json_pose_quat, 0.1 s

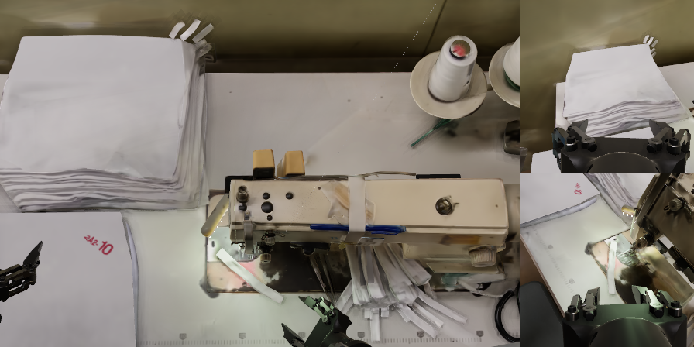R 313 -85 112, 51 40 -76, 81 -53 26, 50. L 413 337 210, 77 -22 -60, -26 -97 1, 89. Camera 114 -30 1335, 33 0 -94, -1 -100 0
{"right": {"position": [0.313, -0.085, 0.112], "rotation": [0.045, -0.805, -0.481, -0.344], "gripper": 0.050}, "left": {"position": [0.413, 0.337, 0.210], "rotation": [0.064, 0.886, -0.114, 0.445], "gripper": 0.089}}

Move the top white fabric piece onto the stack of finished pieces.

{"right": {"position": [0.313, -0.086, 0.114], "rotation": [0.042, -0.806, -0.480, -0.344]}}
